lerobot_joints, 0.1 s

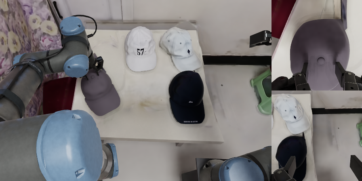R joints -72 -54 -112 -77 82 15, 374 -359 420, 45 0 -89, 1 -100 1, 88. L joints -78 -86 -126 -58 90 -18, 417 259 127, 0 0 -100, 50 -87 0, 47. Camera -41 28 902, 45 3 -90, 4 -100 -1
{"right_j1.pos": -71.8, "right_j2.pos": -54.4, "right_j3.pos": -112.3, "right_j4.pos": -77.4, "right_j5.pos": 82.1, "right_j6.pos": 14.7, "right_grip.pos": 100, "left_j1.pos": -77.8, "left_j2.pos": -85.5, "left_j3.pos": -126.5, "left_j4.pos": -58.0, "left_j5.pos": 90.1, "left_j6.pos": -18.2, "left_grip.pos": 54}

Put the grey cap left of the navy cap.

{"right_j1.pos": -71.8, "right_j2.pos": -54.4, "right_j3.pos": -112.3, "right_j4.pos": -77.4, "right_j5.pos": 82.1, "right_j6.pos": 14.7, "right_grip.pos": 100, "left_j1.pos": -77.6, "left_j2.pos": -88.3, "left_j3.pos": -128.5, "left_j4.pos": -53.2, "left_j5.pos": 90.1, "left_j6.pos": -18.0, "left_grip.pos": 8}
